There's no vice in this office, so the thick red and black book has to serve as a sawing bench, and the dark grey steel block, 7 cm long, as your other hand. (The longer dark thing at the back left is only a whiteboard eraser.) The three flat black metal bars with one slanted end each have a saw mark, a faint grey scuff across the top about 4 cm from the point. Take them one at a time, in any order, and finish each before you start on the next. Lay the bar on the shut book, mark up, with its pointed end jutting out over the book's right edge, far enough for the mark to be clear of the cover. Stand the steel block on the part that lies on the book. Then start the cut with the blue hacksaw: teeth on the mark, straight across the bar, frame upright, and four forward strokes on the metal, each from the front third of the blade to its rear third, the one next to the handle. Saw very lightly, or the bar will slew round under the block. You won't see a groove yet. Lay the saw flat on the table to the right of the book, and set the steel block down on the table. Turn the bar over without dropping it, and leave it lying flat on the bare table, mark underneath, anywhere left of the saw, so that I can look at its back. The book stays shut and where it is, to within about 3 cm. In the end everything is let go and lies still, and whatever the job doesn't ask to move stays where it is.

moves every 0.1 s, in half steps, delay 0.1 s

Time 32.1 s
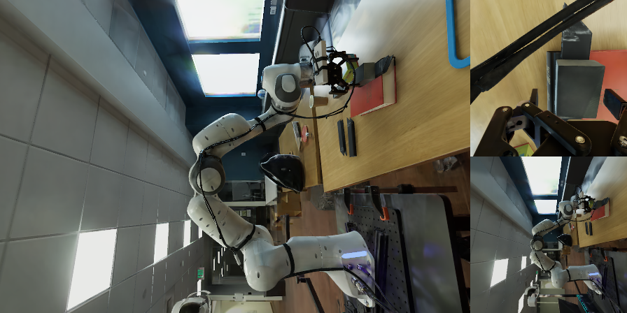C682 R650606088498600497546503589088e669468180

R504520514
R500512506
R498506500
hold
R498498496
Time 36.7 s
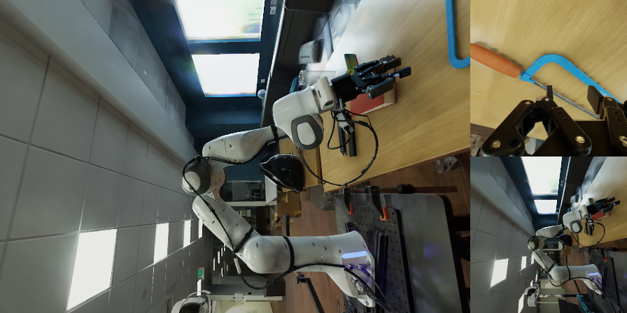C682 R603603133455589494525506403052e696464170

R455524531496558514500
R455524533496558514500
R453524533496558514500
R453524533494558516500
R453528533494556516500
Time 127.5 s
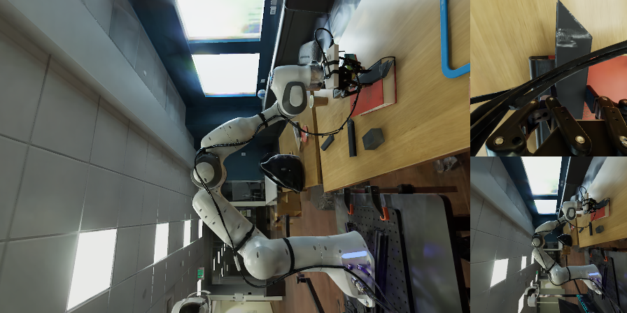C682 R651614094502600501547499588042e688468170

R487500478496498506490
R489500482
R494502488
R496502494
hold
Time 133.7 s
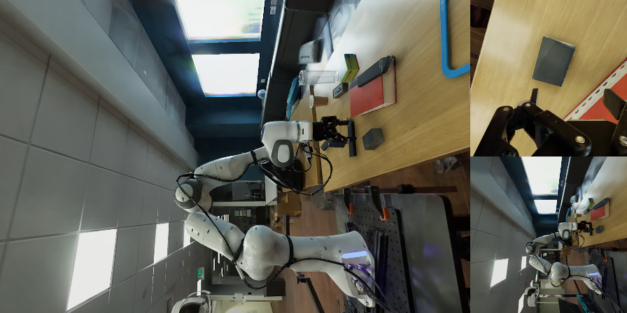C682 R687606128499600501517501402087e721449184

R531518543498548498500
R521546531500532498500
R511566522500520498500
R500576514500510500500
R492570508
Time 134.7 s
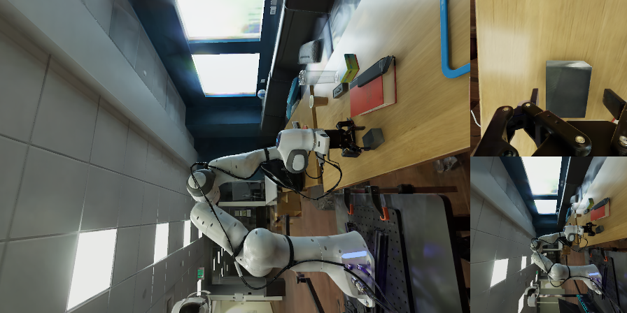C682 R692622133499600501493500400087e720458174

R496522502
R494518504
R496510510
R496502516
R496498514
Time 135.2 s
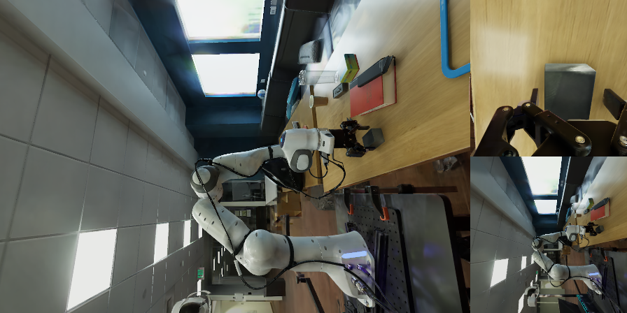C682 R692626133499600500493500400087e719461171

R496496512
R496494512
R496494512
R496494512
R498494512
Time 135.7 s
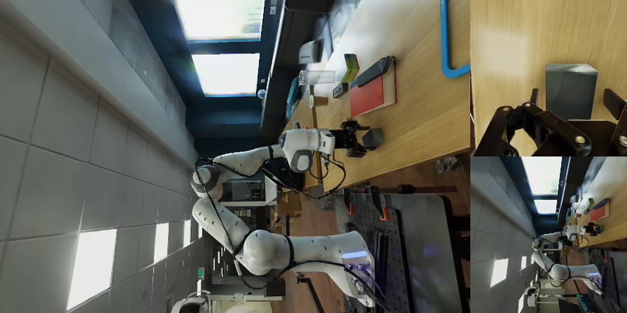C682 R692626133500600500493500400087e718461171

R498494510
R500494508
R502494504
R502494502
R502494500
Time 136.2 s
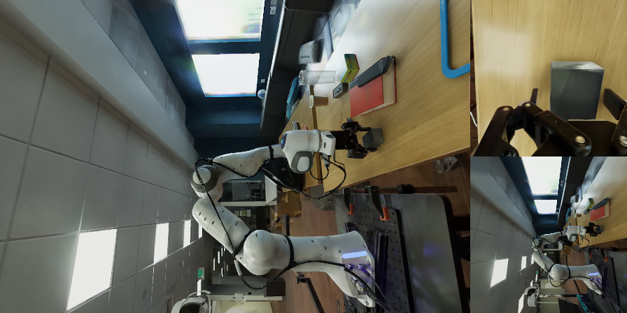C682 R691626134499600500493500400087e718461171

R502494500
R502496498
hold
hold
hold
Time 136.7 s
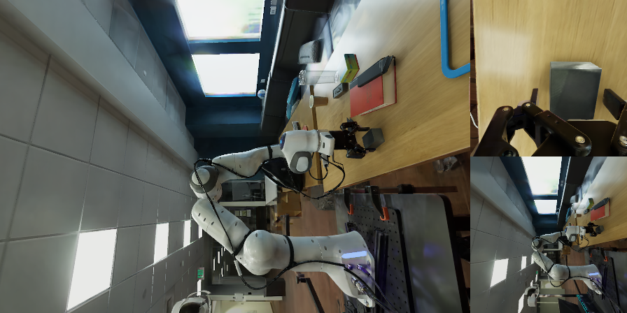C682 R692625134500600500493500400087e718461171

hold
R500502502502502498460
R500502502502502498460
R500502500502502498460
R500502500502502498460
R500502500502502498460
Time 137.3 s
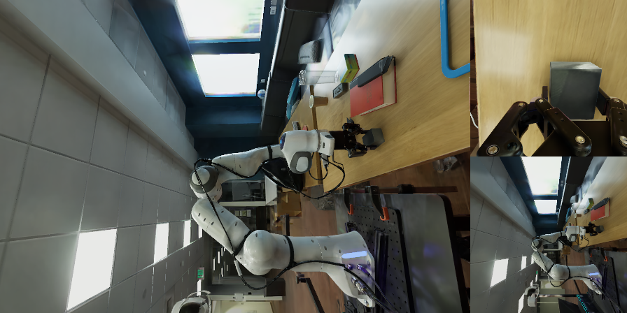C682 R692625134500600500493500400061e718460172

R500504502502500500460
R500502502502500500460
R500502502502500500460
hold
R500504502
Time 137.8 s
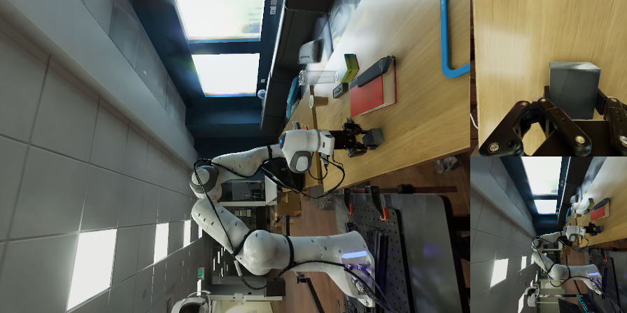C682 R692625134501600500493500400059e718460172

R500504502
R500504502
R500454502
R500404502
R498360498
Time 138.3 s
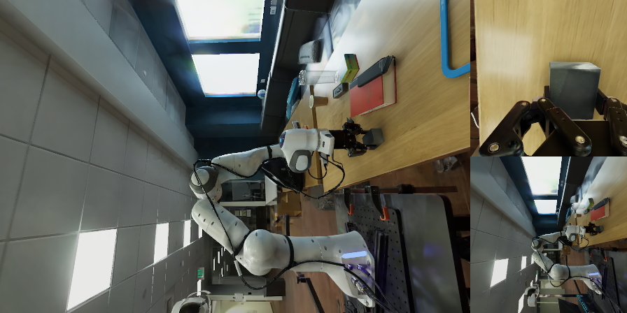C682 R691624135500600502493502400059e719459173

R504320488492502500490
R517344481488502494490
R515356466486506490490
R501372456488510488490
R474398433490514492490
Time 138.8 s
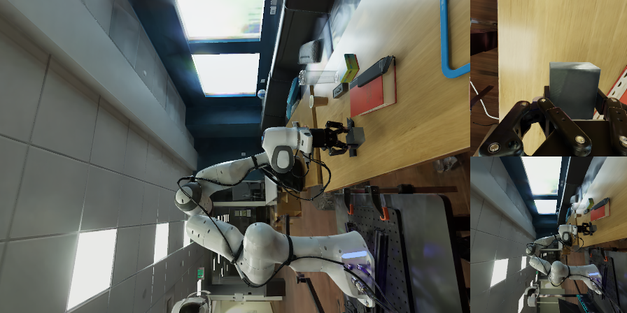C682 R688605134497600505491505401059e726448186

R459418411488516494490
R455436397488516494490
R449452386488516496490
R442464380488518498490
R434474376490518500490
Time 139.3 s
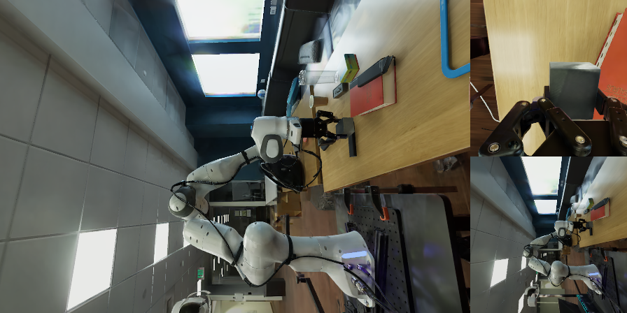C682 R681595124500600504478504403059e723445188

R445478392490514500490
R445484388490514500490
R448486384490514498490
R446486376488516496490
R457484385488514496490
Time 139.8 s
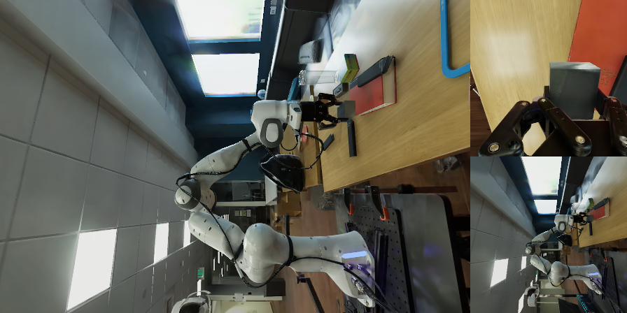C682 R670596113498600505468504405059e722452180

R452486381488514496490
R452486381488516496490
R452488379488516496490
R457486385488514496490
R467498401488510494490
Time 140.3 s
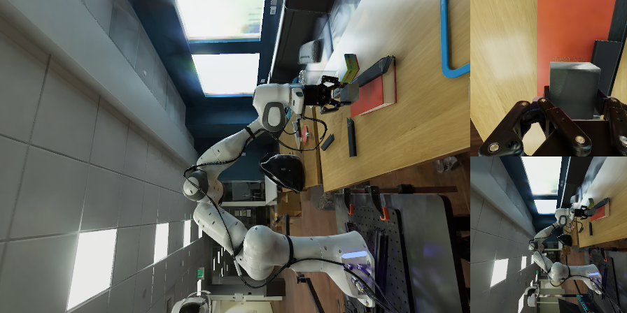C682 R662598102497600505458503409059e720459173

R479506417488506494490
R490508428488504494490
R494506436488502494490
R498498438488500494490
R498492440486500494490
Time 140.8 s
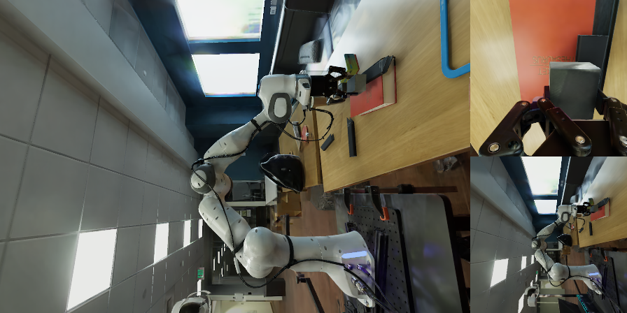C682 R658604097497600506454503411059e718467167

R496488440486500494490
R496486440486500494490
R494486440486502494490
R496482442486500494490
R496478446486500494490
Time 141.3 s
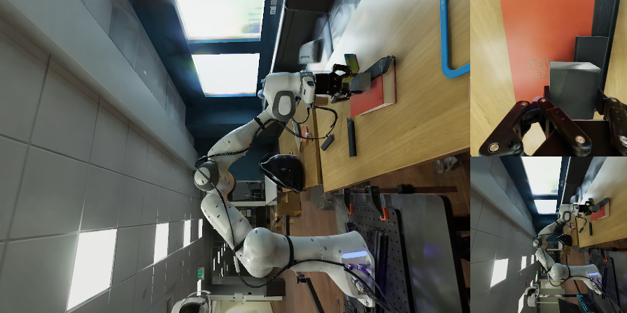C682 R657608095497600506454504411059e717470165

R500474448486500494490
R500474450486500494490
R502474450486500494490
R503474452486500494490
R501474456488498494490
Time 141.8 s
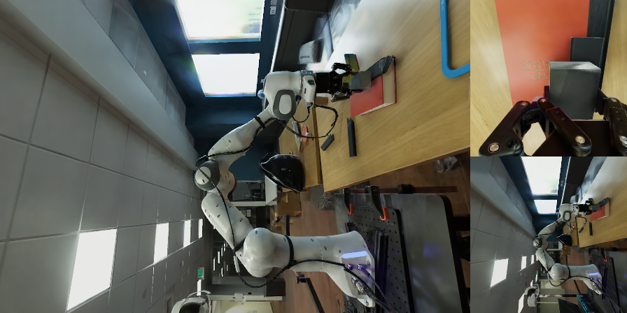C682 R657608093497600504453503412059e716471165

R499478470490498496490
R500484486494496498490
R502490498
R504496506
R506498506
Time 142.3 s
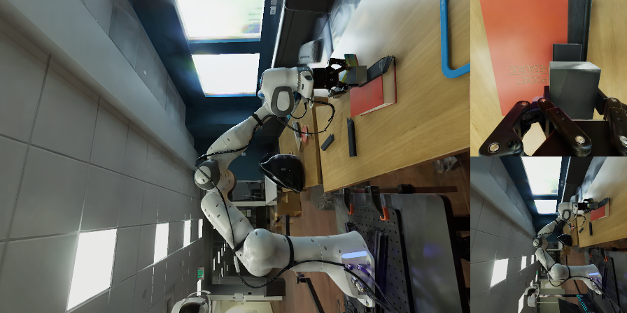C682 R656605088499600500454499411059e714470165

R506498508
R504498508
R502498508
R500498506
R500498504
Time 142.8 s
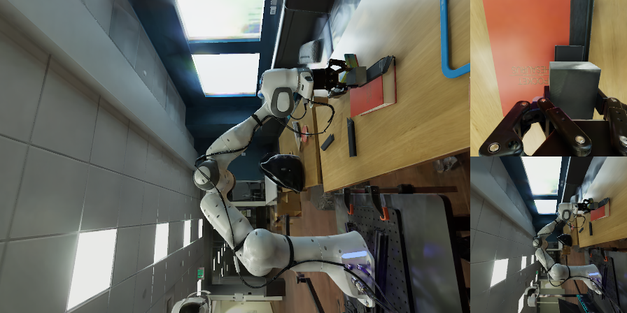C682 R657605088499600499454499411059e714470165

hold
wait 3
R500506498
R498512498
R498518498
R496524496
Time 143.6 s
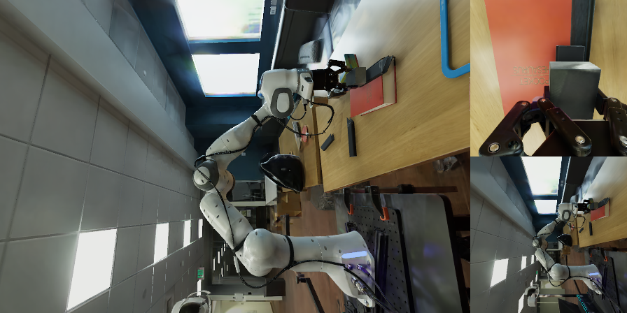C682 R657605089499600499454499411059e714469165

R494526496
R492524494
R488522494
R488518494
R488516494
